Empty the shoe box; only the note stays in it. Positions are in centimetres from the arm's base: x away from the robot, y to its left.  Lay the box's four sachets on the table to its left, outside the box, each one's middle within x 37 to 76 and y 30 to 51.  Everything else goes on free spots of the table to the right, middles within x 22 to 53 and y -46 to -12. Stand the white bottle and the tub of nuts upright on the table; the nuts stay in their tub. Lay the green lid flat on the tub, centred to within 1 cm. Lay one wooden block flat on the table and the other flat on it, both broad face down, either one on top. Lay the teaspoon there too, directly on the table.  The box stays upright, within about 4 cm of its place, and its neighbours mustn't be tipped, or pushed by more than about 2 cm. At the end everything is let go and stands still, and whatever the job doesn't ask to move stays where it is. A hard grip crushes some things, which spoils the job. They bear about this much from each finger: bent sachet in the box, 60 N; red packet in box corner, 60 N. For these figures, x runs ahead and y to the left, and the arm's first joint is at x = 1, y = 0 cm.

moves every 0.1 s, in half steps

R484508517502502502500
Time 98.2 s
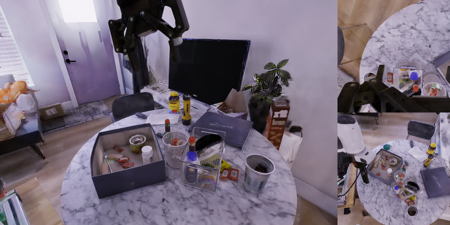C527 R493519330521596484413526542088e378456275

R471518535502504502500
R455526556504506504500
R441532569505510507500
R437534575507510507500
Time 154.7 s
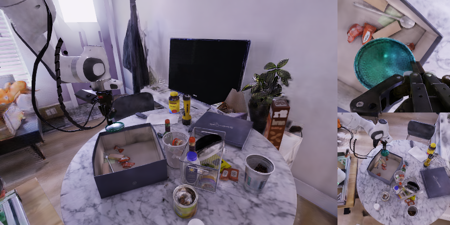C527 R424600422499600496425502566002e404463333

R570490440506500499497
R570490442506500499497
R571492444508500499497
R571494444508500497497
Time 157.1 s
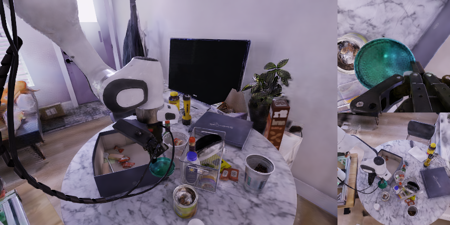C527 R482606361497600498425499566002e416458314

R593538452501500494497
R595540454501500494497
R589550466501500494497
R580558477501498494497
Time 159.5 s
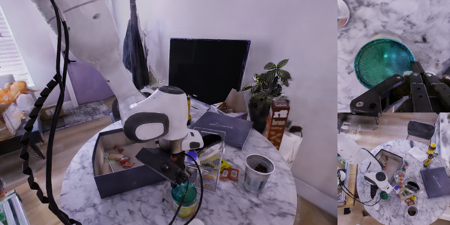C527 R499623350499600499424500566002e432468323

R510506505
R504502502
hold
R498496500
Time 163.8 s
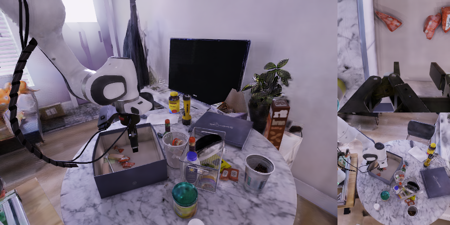C527 R458607385499600499476501597049e410458320

R426518562500536500500
R428524562500536500500
R430530564500534498500
R434536566500534498500
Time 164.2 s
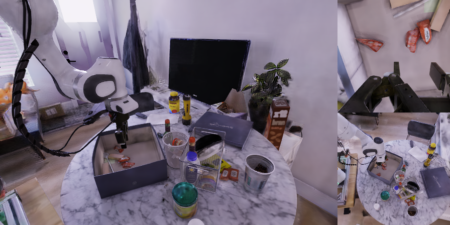C527 R446608392499600499494501600049e407459323

R435542570500532498500
R435548570500530498500
R439554569500528500500
R446556561500524500500
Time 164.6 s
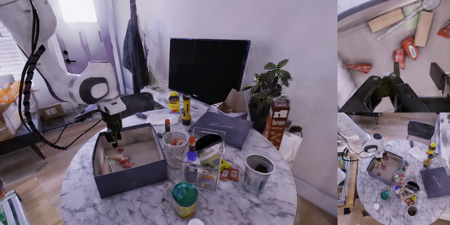C527 R435612400499600499509501600049e405461328

R459552552500518500500
R468552543500514500500
R477550536500510500500
R481548530500508500500
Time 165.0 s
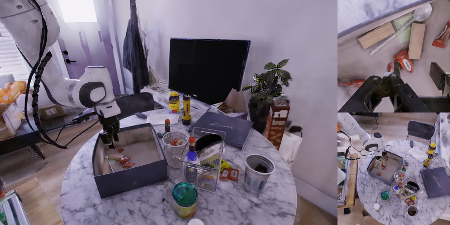C527 R430617404500600499515501599049e405464334

R484544527502508500500
R484540525502506500500
R486536525
R488530523
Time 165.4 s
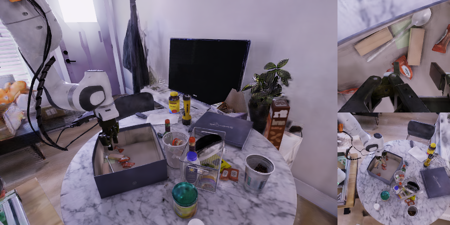C527 R428621405500600499517501599049e405466338

R490530521
R490532519
R490532517
R493528515
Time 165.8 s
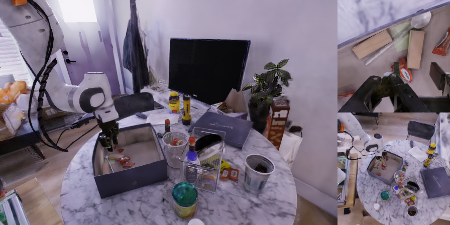C527 R427623406500600499517501599049e405467339

R493524515
R495518516
R495516516
R495516516
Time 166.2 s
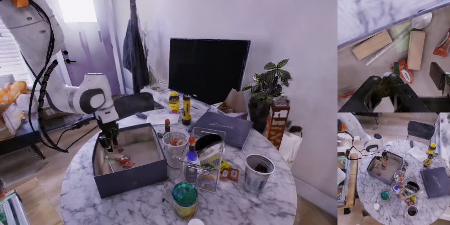C527 R427623406500600499517501599049e405468340

R495516516
R495514514
R497512510
R499508506
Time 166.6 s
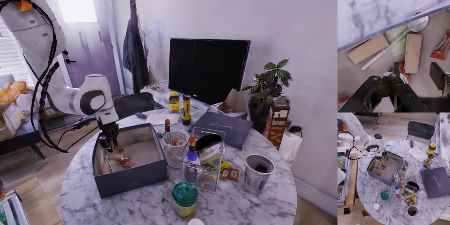C527 R427625408500600499518501598049e405469342

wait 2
R500496498
R500496498
R500496498
R500496498
R500496498
R500496498
R500496498
R500496498
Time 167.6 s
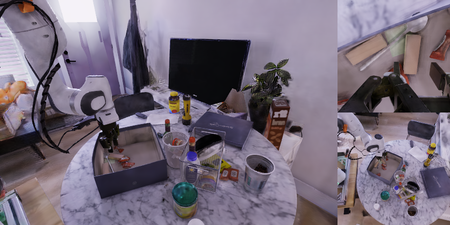C527 R427626408500600499518501598049e405470342

R500496498
R500496498
R500496498
R500496498
R500496496
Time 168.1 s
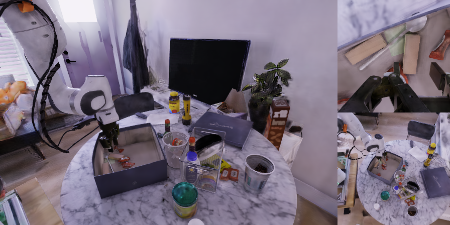C527 R427625408500600500518500598049e405469342

R500498496
R501500494
R501500494
R501500494
R500500496
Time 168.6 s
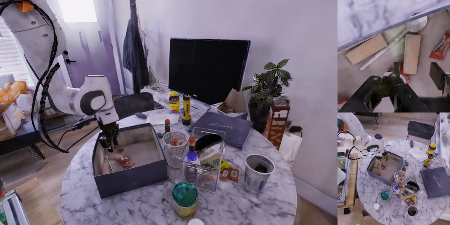C527 R427625408500600500518500598049e405469342

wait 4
R500524504
R499542508
R499554510
R501562514
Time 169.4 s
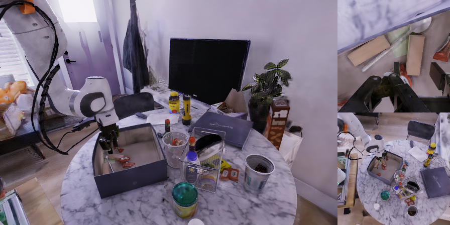C527 R426628407499600499518501598049e405470344

R500564518
R500560520
R500554522
R500548522
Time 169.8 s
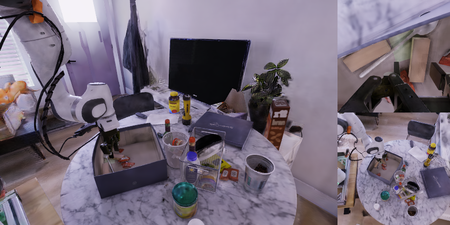C527 R426634406500600498518502598049e406474348

R500540522
R500536520
R498536518
R499534516
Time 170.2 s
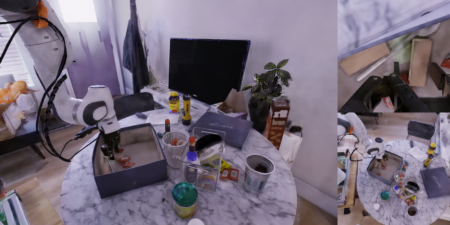C527 R427636407500600498518502598049e406476350

R499532516
R498528518
R498524518
R498522520
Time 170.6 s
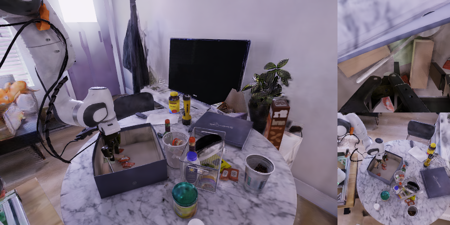C527 R427638406500600498518502598049e407477351

R498520518
R498520518
R499520514
R499516510
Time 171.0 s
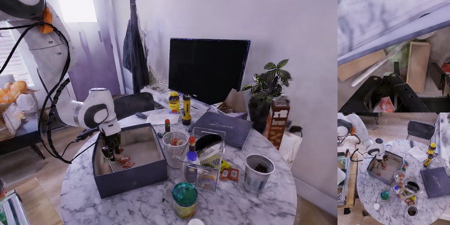C527 R426640408500600499518501598049e407479352

R499510506500502500460
R500502502500502500460
R500498500500500500460
R500494500500500500463
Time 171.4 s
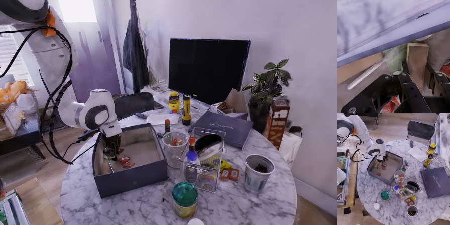C527 R426641409500600499518501598026e407480353

R498494498500500500473
R498496496500500500474
R498496496500500500474
R498496496500500500474
R498496496
R498496496
R498496496
R498496496
R500496496
R500494498
R500494498
R500496498
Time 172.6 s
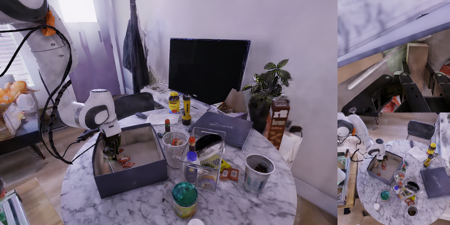C527 R426641409500600499518501598026e407480353

hold
hold
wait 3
R500478500
R500454500
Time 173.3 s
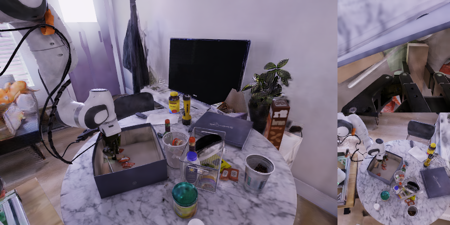C527 R426640409500600500518500598025e407478351

R502406498500502500490
R503368490498504500490
R519348466496508500490
R532342441496512500490
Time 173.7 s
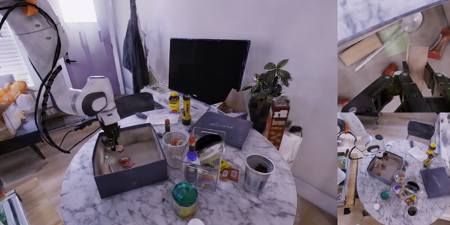C527 R428624409499600501520499598025e405469342

R537372421496512500490
R540402411496512500490
R540430409496510500490
R542448409496510500490
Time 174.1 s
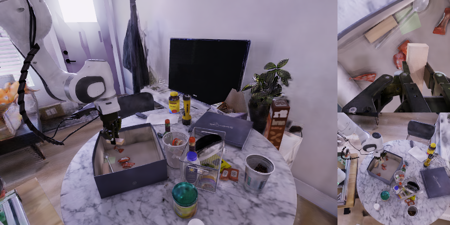C527 R435609398499600501526499597025e404460325

R546458412496510500490
R550464412496510500490
R552468412498508500490
R554470413498508500490
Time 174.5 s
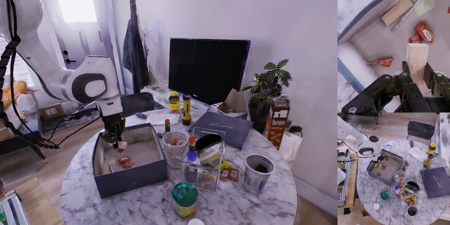C527 R442605386499600500532500595025e404456315

R554476413498508500490
R554480413498508500490
R554484415498508500490
R554488415498508500490
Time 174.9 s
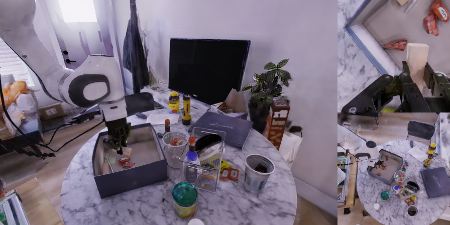C527 R450603374499600500537500593025e404454307

R556492415498508500490
R556496415498508500490
R558502417498508500490
R560506419498508498490
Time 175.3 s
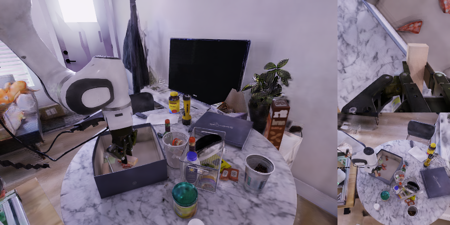C527 R457603361498600500542501591025e405454302

R559514421500508498490
R561518423500508498490
R561526423500508498490
R563532425500508498490
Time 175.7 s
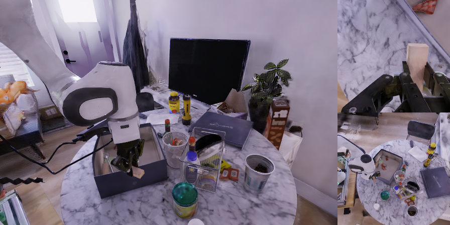C527 R465605349498600500547501589025e407454300

R563546429498508498490
R563556431498508498490
R560568435496508498490
R560578437496508498490
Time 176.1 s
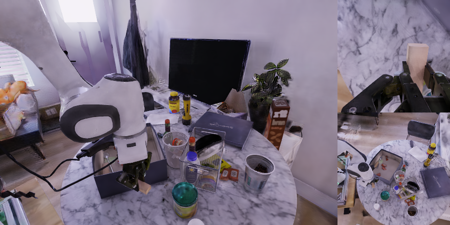C527 R470612339498600502551499586025e411455305

R555590447494506497490
R552598457492506497490
R544604476492504497490
R537602489492502497490
